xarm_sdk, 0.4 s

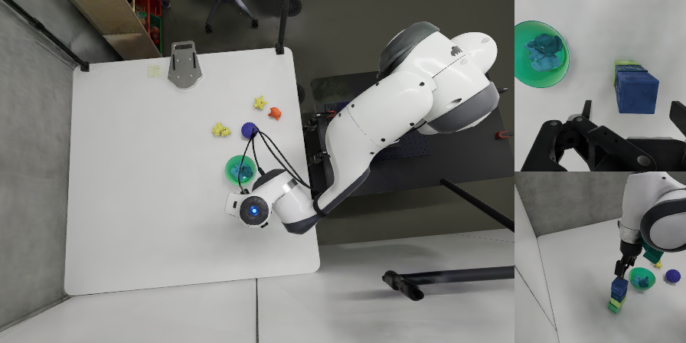R 553 281 266, 0 -2 -100, -42 91 -2, 88. Camera 543 276 1131, -2 -15 -99, -99 12 0
arm.set_servo_cartesian([553.0, 280.7, 266.1, -179.0, -0.3, -155.4])
arm.set_gripper_position(850)

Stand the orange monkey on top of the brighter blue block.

arm.set_servo_cartesian([546.7, 280.5, 271.3, -179.7, -0.3, -154.9])
